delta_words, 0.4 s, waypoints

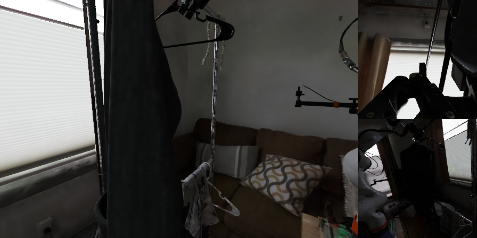R 23 -233 607, -52 79 33, -53 0 -85, 38. Camera 838, 0 19 98, 100 0 0

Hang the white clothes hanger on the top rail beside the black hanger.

R right 83 up 6 away 30 tipaway 0 open 1
